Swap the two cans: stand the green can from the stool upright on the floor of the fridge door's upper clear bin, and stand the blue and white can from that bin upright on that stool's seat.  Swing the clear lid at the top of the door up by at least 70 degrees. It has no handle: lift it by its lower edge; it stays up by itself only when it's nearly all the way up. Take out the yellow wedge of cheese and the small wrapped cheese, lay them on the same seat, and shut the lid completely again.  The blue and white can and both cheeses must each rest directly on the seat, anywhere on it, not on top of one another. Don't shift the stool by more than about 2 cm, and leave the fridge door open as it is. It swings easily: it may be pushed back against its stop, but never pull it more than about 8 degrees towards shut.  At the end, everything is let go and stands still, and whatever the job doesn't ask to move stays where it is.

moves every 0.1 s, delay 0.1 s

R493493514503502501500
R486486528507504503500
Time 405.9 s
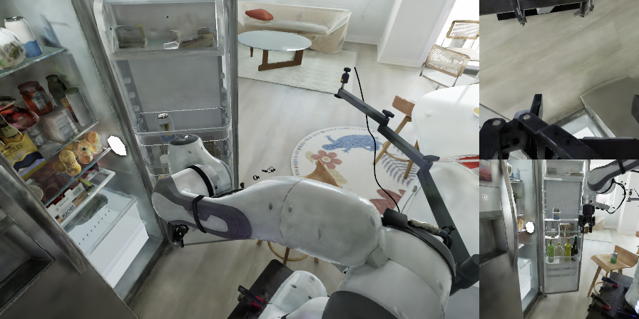C541 R466678361497599485426488434087e550588286

R476475551512508505500
R469466569516511506500
R465460581519513506500
R462459586520513505500
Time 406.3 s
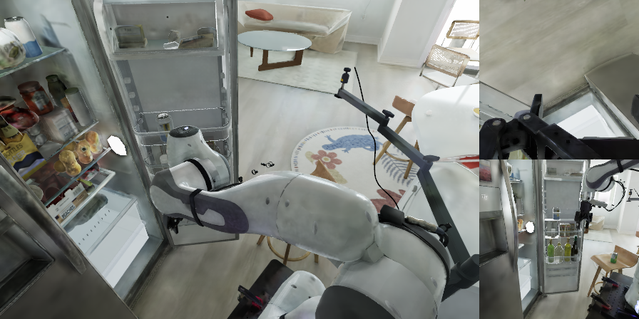C541 R459671375489599499421491439087e546587288

R461459587520513505500
R460460587519514505500
R459460588519514505500
R459459588519514505500
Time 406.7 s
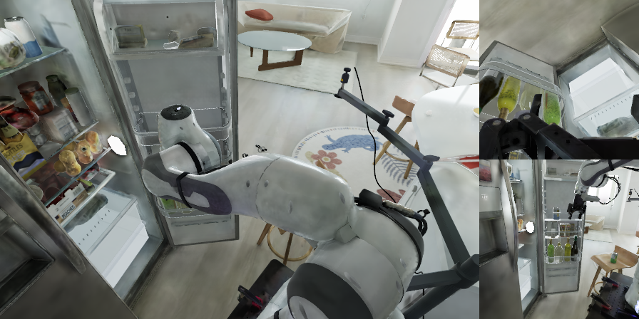C541 R449659398483597520415496448087e538585294

R459459588520514505500
R458458588520514506500
R458458588520514506500
R458458589520513507500
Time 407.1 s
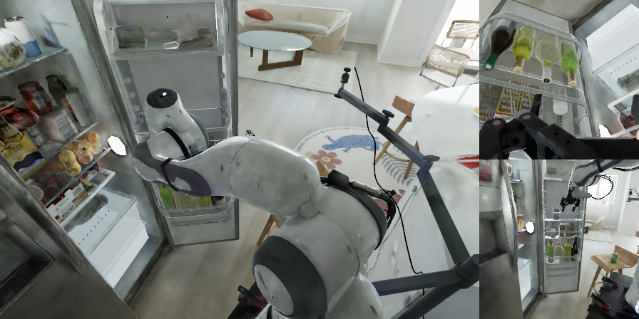C541 R439648422482590541409500459087e528584304

R459458588519513507500
R459458587519513507500
R462461579517512506500
R465465572516511506500
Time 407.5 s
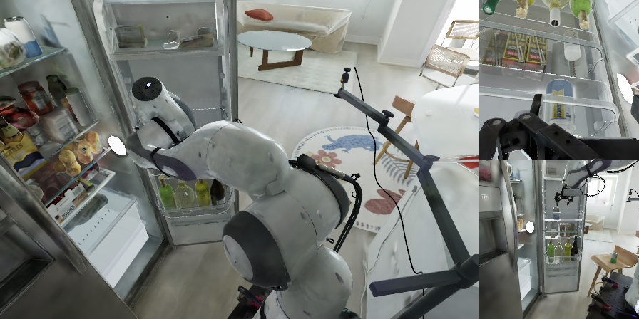C541 R430637444483579558404501471087e518585314

R471472557513508505500
R478476546510507504500
R486482532507504502500
R492486522505503502500
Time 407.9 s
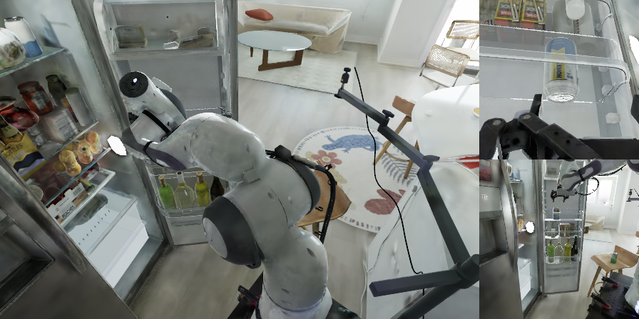C541 R424632457484573566403500477087e511588322

R496489515504502501500
R498491511503501501500
R499491509
R499492509
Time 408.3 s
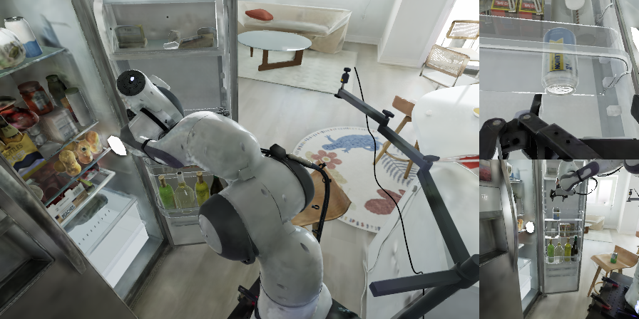C541 R423630458484572568402500478087e509589324

R499494508
R499497505
R499499503
hold
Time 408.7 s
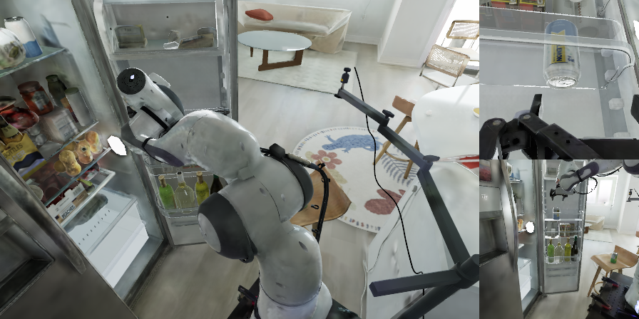C541 R423629460484571569402500478087e509589325

hold
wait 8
R500512511
R500524524
R500539539500499500500
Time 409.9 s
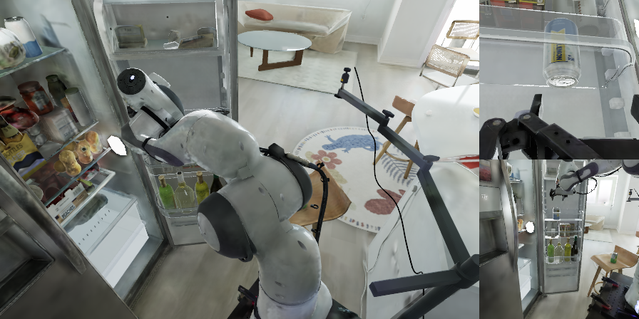C541 R423630462484571569402500479087e508591327

R499550551
R497550554500498499500
R494546552500497499500
R490537545500497500500
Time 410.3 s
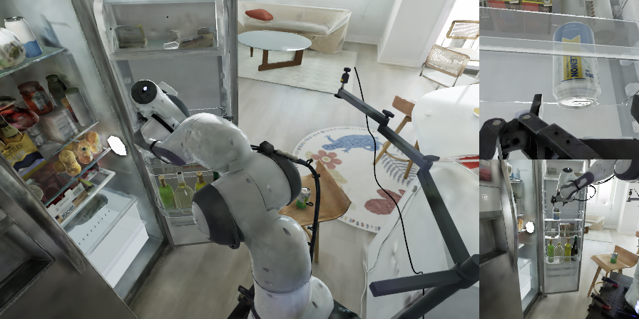C541 R425645475485571569402500479087e504595335

R488530539500497500500
R487523532
R487519527
R489511519
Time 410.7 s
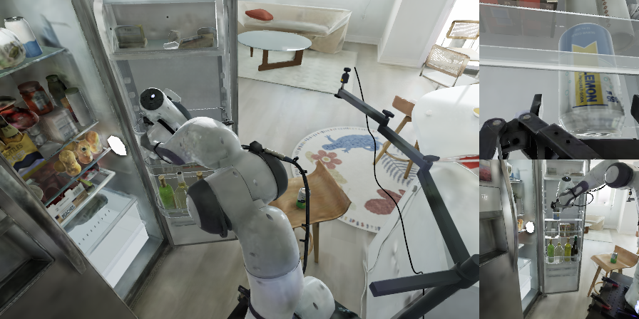C541 R424654485485571569402500478087e500601343

R491505512
R494501507
R495498504
R497498503
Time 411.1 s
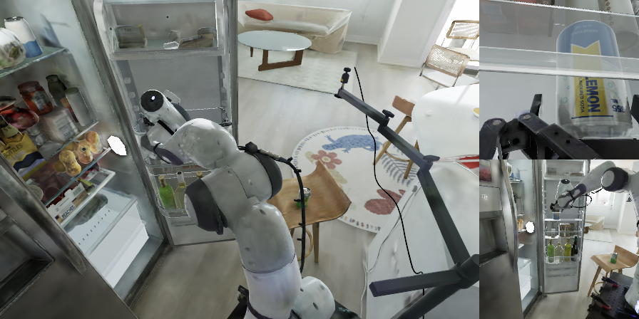C541 R423656487484570569402500478087e498604346

R497499502
R498501502
R498501501
R498502501
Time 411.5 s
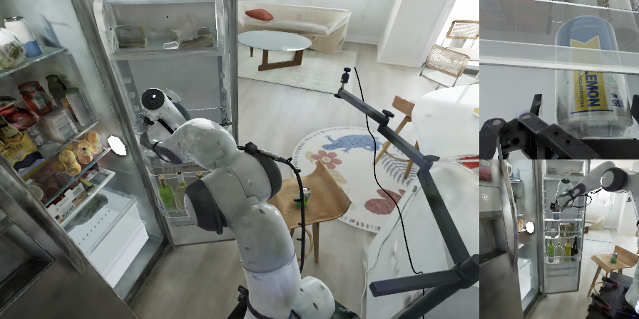C541 R422655488483571569403500476087e498604346

R498501500
hold
hold
hold
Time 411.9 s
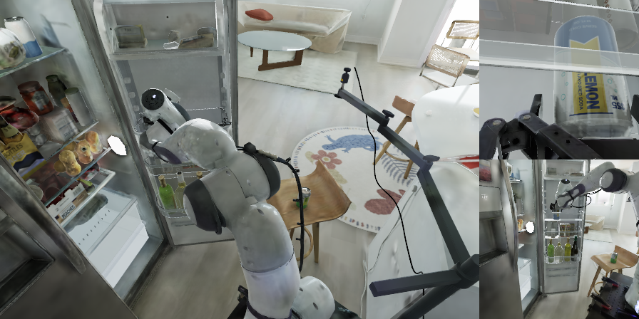C541 R421656488483571569403500476087e497605346

hold
hold
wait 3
R501500499499500500460
R501500499499500500460
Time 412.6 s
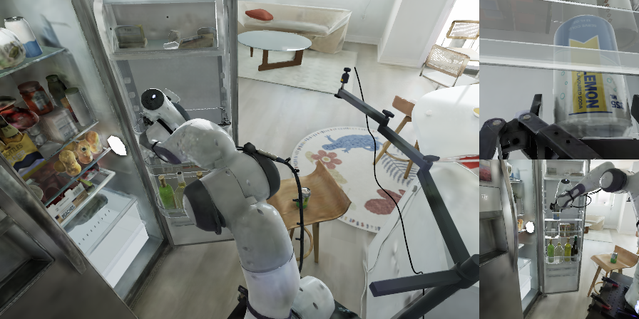C541 R422656488483570569403500476085e497605346

R501500499499500500460
R501500499500500500460
R501500499500500500460
R501500499500500500460
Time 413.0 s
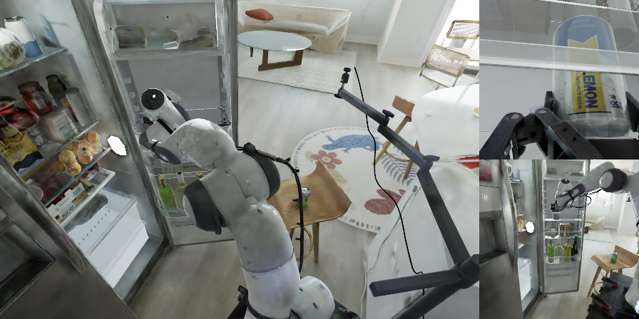C541 R421656488483571569403500476067e497605346

R501500499500500500460
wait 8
R501485499
R501470499
R501449499
R500430499
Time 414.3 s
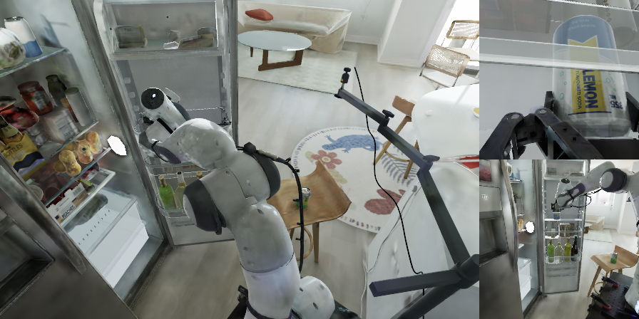C541 R422653488483571569403500476067e498604346

R503412494
R506403488
R520425465
R533449444
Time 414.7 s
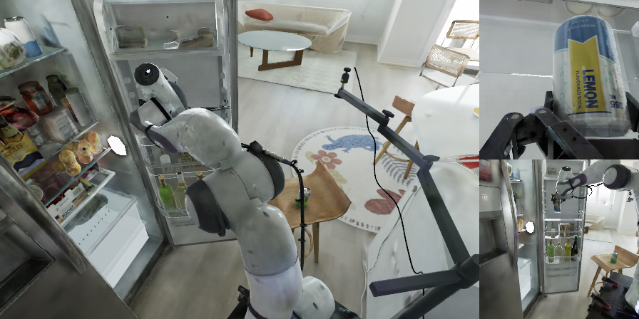C541 R424629485483570569403500477067e501599340

R550484432499502500490
R564509424498504499490
R576530435500510499490
R583542449501514501490
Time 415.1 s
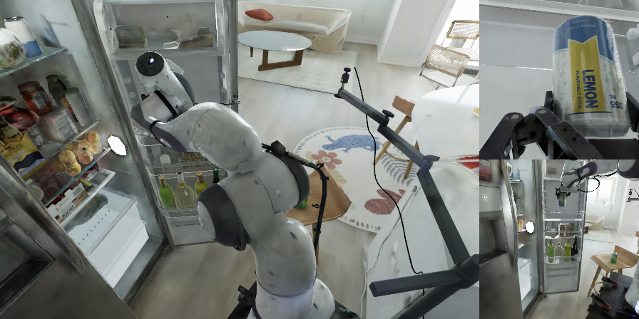C541 R437626468487572568402501480067e511590327

R586552465502517502490
R585555477502518503490
R583555485503519503490
R581552489503519503490
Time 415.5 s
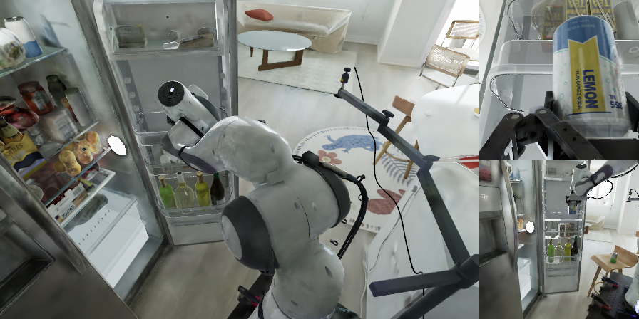C541 R463645460501573568400503499067e521585316

R578549491504519503490
R577547493504519503490
R575547495504519503490
R573548498504519503490
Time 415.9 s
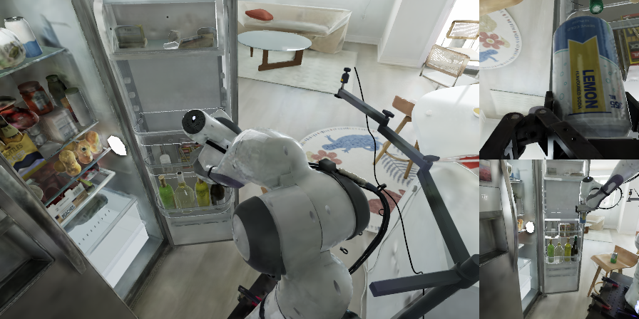C541 R488663457516573567402504519067e525585313

R569551504504518503490
R566554509504517503490
R560561518504516503490
R555566525504515503490
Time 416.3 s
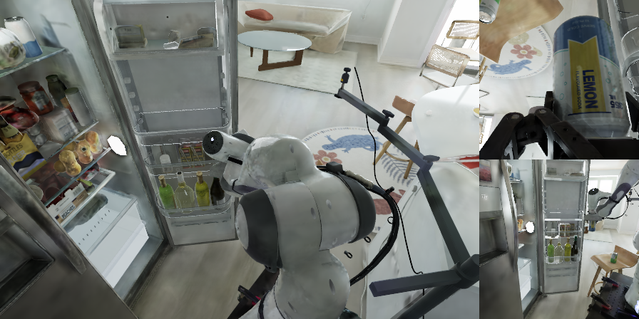C541 R510681455528572563407503538067e526586317

R549571533504514503490
R544574540503513502490
R537575549504511502490
R532576557504509501490
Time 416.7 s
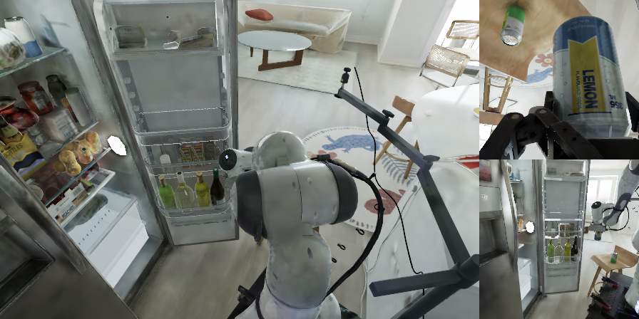C541 R526704458537573558414503551067e523591332

R526578563504508501490
R523580567504507501490
R521581569504506501490
R520581570505505501490
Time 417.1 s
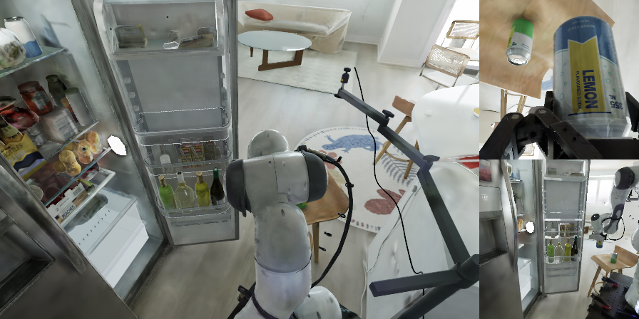C541 R536728469543573553420503560067e519604353

R518574566505503501490
R515566561505502501490
R510549552505501501490
R506535545505501501490
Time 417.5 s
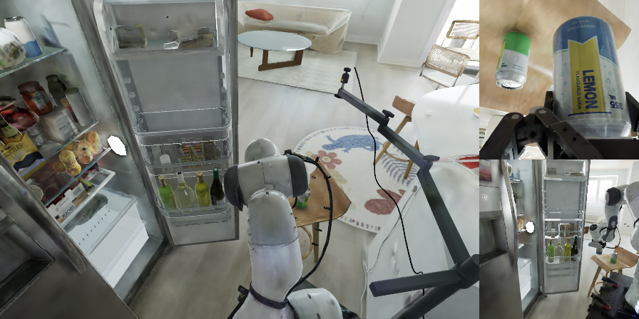C541 R543750481546572551423503564067e517621368

R501518535504500502490
R497506527504500502490
R496499520504499502490
R496496516503499502490
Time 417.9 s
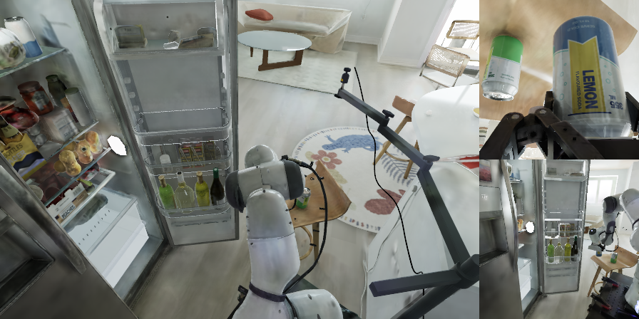C541 R544755486547571552424503565067e518630373

R496496513503499502490
R497496512502500502490
R498498510
R499500507
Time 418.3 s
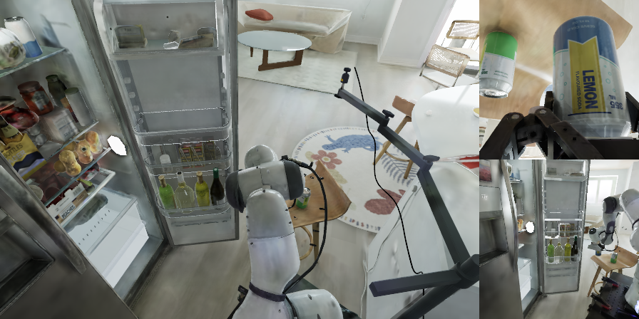C541 R543754488546571554423501564067e518631373

R499501503
R499502501
hold
hold
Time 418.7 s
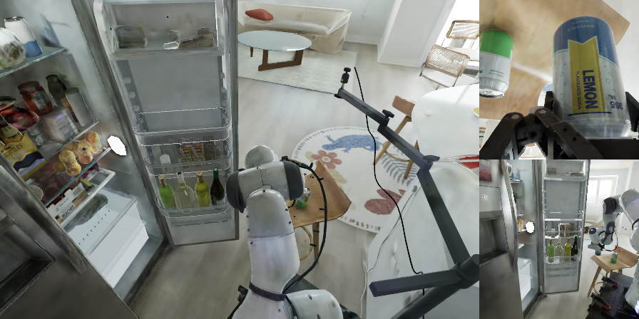C541 R543754489545571554424500565067e518631374

hold
hold
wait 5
R510505509
R520512519
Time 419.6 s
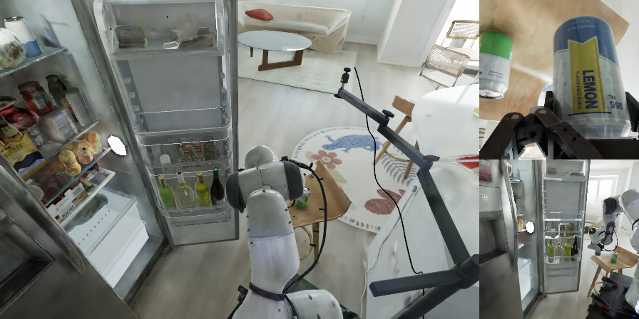C541 R543754490545571554424500565067e519633374

R532521533500499500490
R540530544
R541536549501497500490
R539538551501497500490
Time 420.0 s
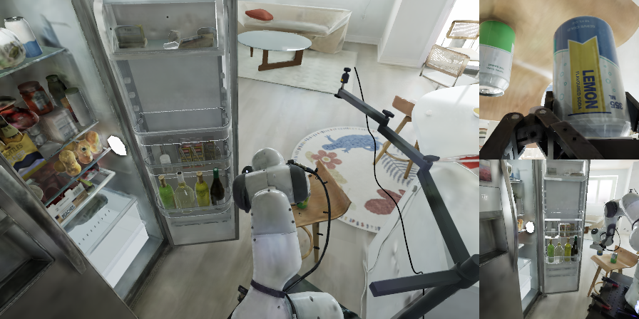C541 R555759497546572552424501565067e525641377

R528539544502497500490
R517538537502497500490
R505535526502497500490
R497533518502497500490
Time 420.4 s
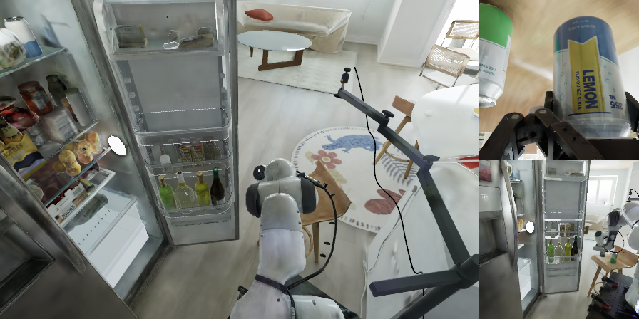C541 R565768506545572553423501564067e533655381

R493527513502498500490
R493522510
R494514509
R496508507
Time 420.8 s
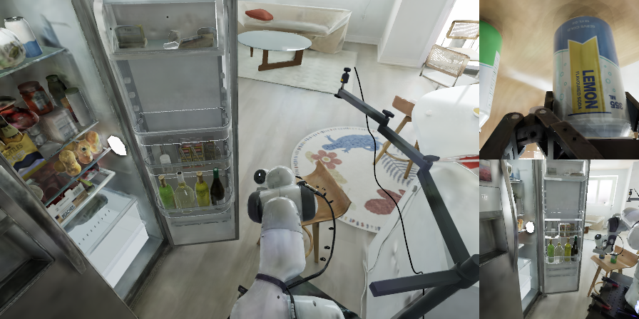C541 R564775507545572553423501564067e534664381

R497504506
R497503505
R497503503
R497504502
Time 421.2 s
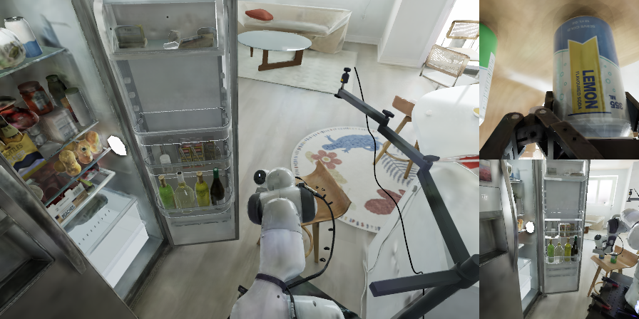C541 R564775508545571554423500564067e534666381

R497505502501499500521
R498504501501499500521
R498502501501499500521
R499501500500500500513
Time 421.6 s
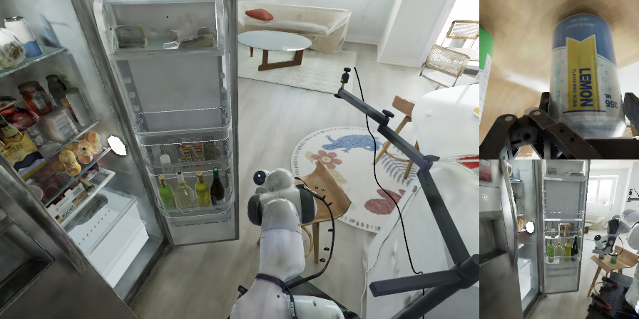C541 R563775509544571555422500563084e534667381

R500503498
R500504497
R500505496
R500503497
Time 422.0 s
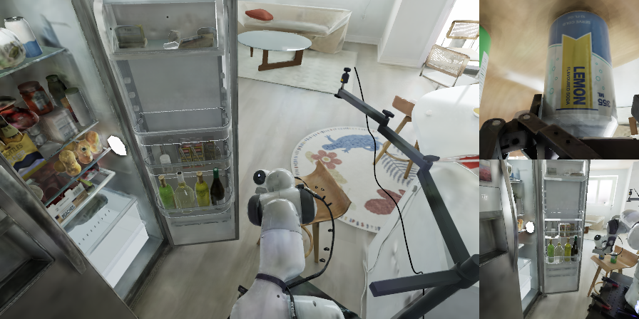C541 R563776509544571555422500563088e534667381

R500501498
hold
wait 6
R494488491
R489477483
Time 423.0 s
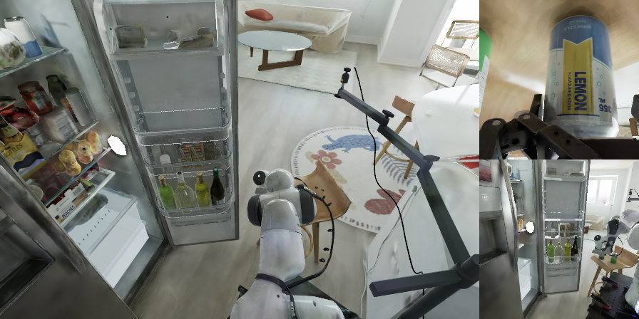C541 R563776509544571555422500563088e533665381

R481462472
R476450462
R481441446499503500500
R487437432499506501500
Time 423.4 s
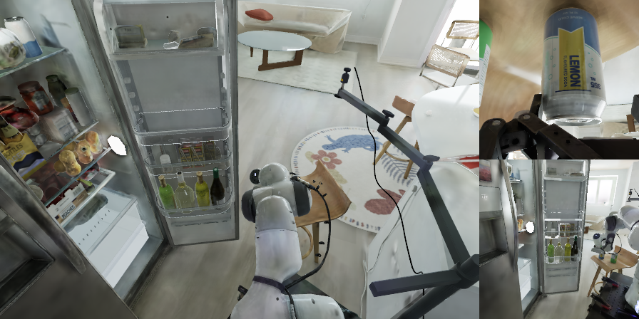C541 R557766506545569556422500563088e527654380

R517458425498511501500
R543481422497516502500
R556500428497517503500
R558511438497516502500
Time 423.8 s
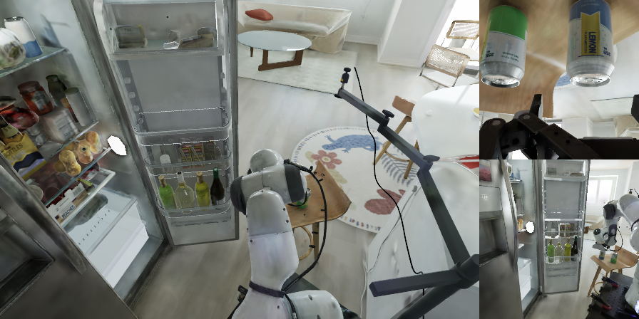C541 R565755490552569550431500572088e521637376

R543511454498512502500
R528509467499508502500
R512504479500504502500
R502501487
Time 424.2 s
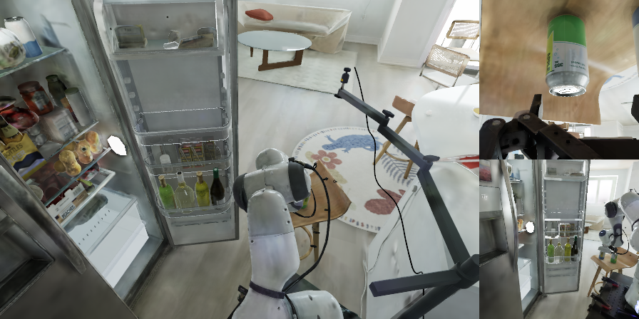C541 R578759479557570543439501580088e523635376

R497499491
R496498493
R496498493
R496498493
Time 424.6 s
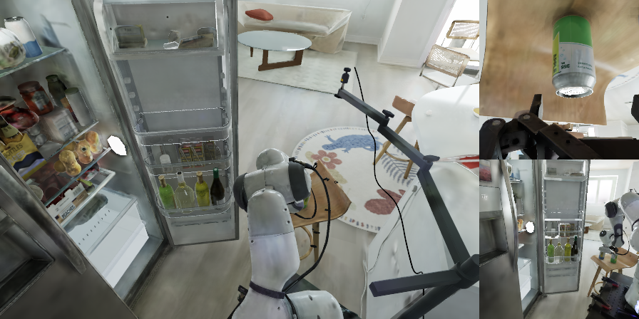C541 R578759478557570543440500580088e523634375

R496499493
R496500495
R497500497
hold
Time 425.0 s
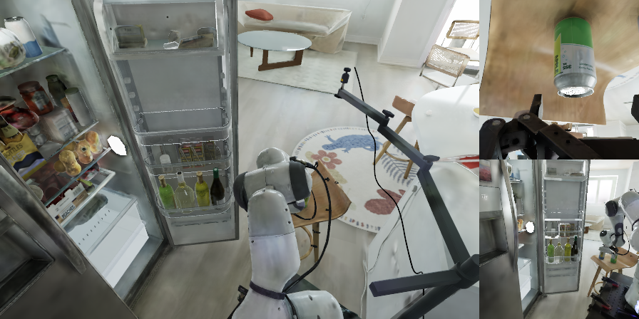C541 R577758477556570543439500579088e523633375

hold
R502501501
R502501501
R501501502
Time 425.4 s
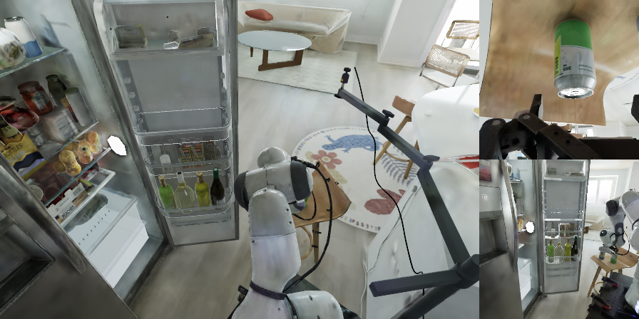C541 R577758476556571543440499580088e524632375

R500501502
R499501502
R499501502
R500500502
R500500502
R500500502
R510513510
R520525519
R530537526
R535547531
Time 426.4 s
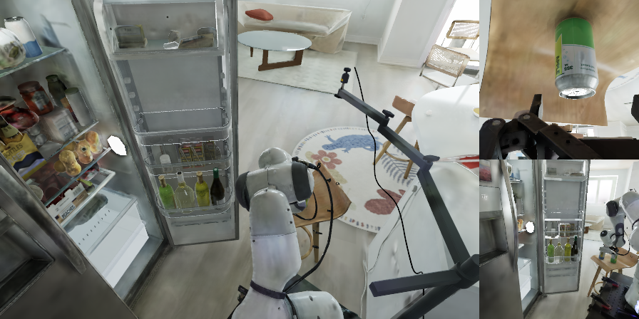C541 R580761478556570543440500580088e526636376

R532549532
R527547532
R520540530
R515534527
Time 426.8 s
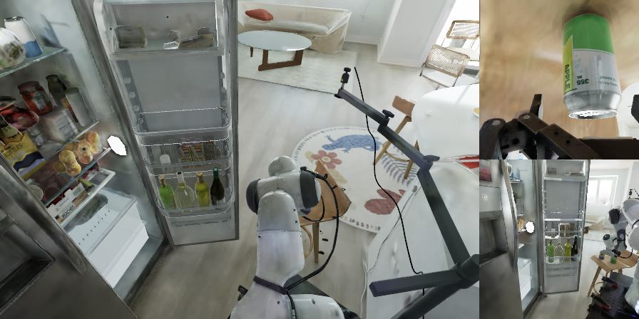C541 R590772484556571542440500580088e534648379

R509524521
R504516516
R500511511
R498508508
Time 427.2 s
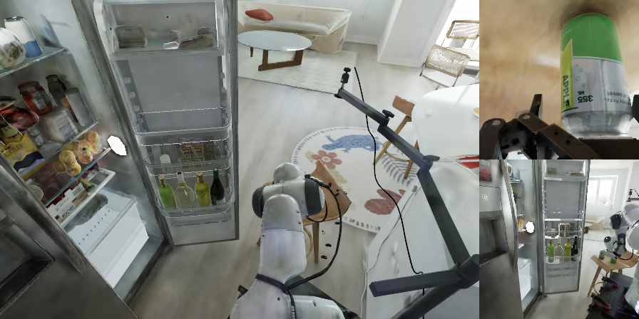C541 R593776487556571543439500579088e537656380

R498507506
R499507504
R499507503
R500506502
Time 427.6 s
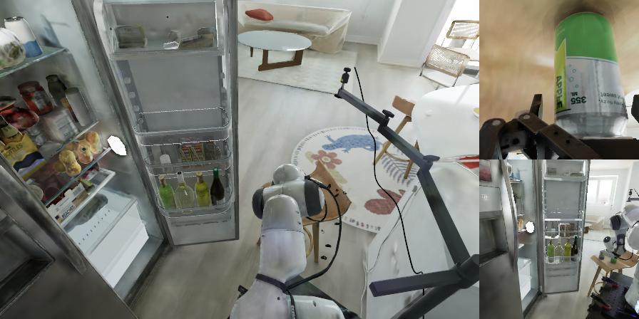C541 R593777489556571543439499579088e537657380

R501503501
hold
R502498500
R501498500
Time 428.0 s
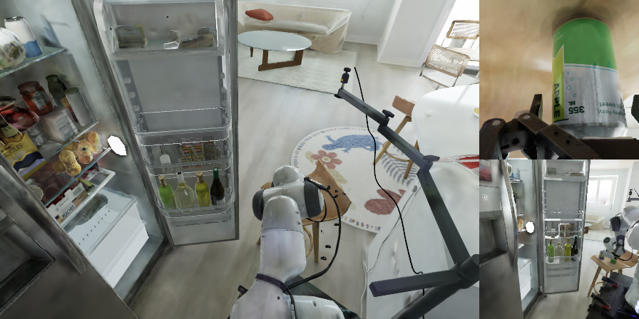C541 R593778489556571543439499579088e538659381

hold
hold
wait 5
R500499499499501500460
R500499499499501500460
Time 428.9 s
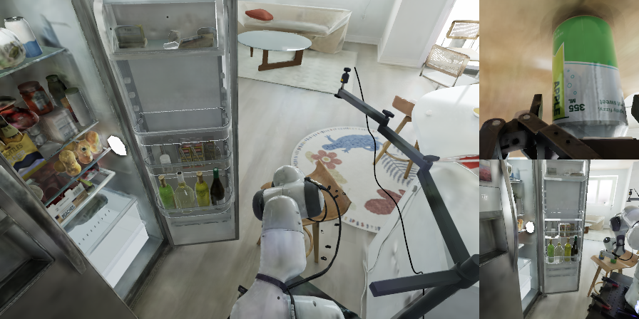C541 R593778489556571543439499579085e538659381

R500499499499500500460
R500499498500500499460
R500499498500501499460
R500499498500501500460
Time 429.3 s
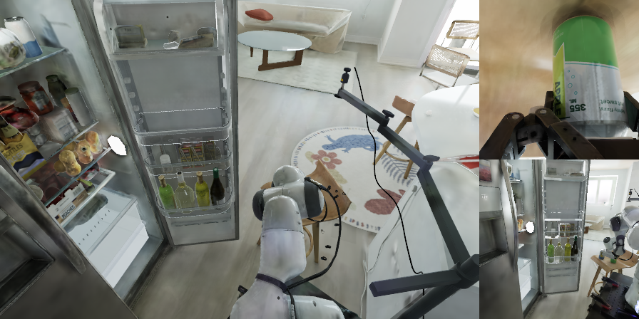C541 R593778489556571543439500579066e538659381

R500499498500501500460
hold
hold
hold
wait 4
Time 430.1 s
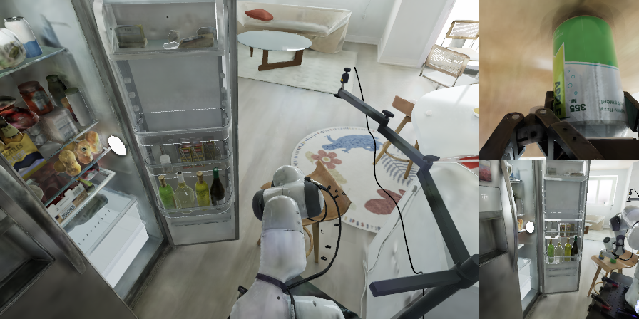C541 R593778489556571543439500580066e538659381

hold
R500484499
R500469499
R497447498
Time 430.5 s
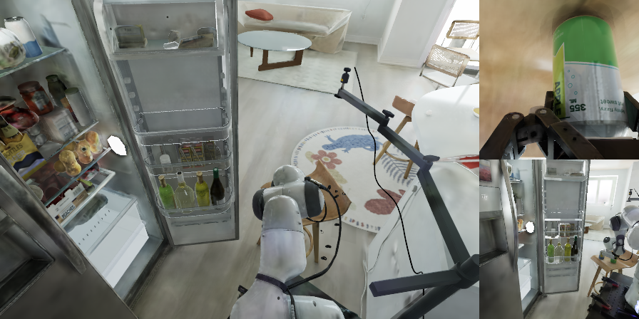C541 R592777488556572542440499580066e537655380

R494427497
R489410493
R485400488499498498490
R480396482498496498490
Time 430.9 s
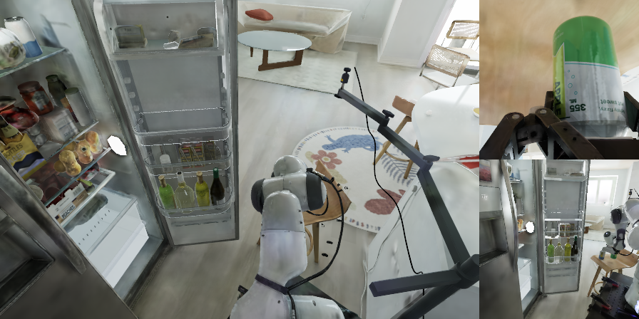C541 R590758489555571544440498580066e535641377

R476397478498495498490
R470400475498492498490
R466403474498490499490
R462406474498488499490
